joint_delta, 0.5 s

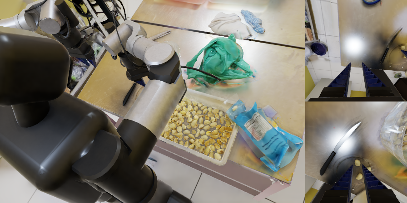R joints -92 -16 76 -70 -84 85 -57, 349 48 24, -1 -1 -100, 67 -74 0, 30. L joints -59 89 -46 -120 95 89 31, 301 295 129, 0 1 -100, 17 -99 -1, 37. Camera 29 -436 814, 27 46 -85, 48 -83 -29

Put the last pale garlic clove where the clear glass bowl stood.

R481308440226437571560501 L500500500500500500500501
